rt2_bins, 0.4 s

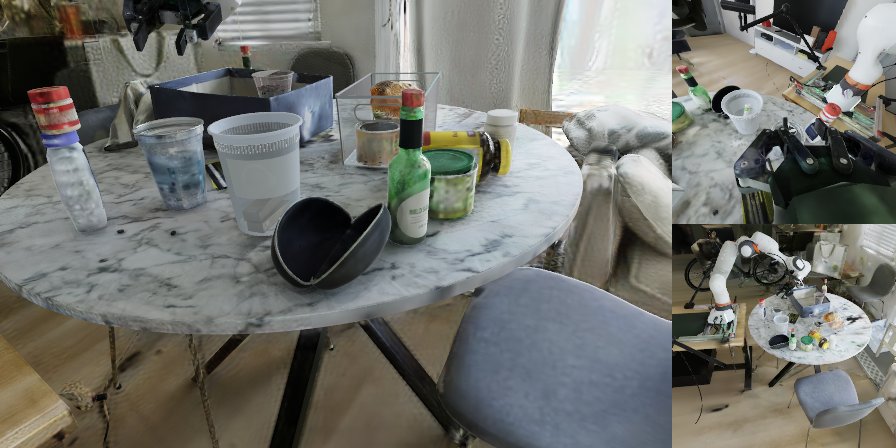R 455 -69 227, -72 -47 -50, -61 77 16, 49. Camera 98 -650 262, 69 56 -46, 60 -80 -6

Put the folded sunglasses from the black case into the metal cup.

0 128 128 127 128 128 128 107
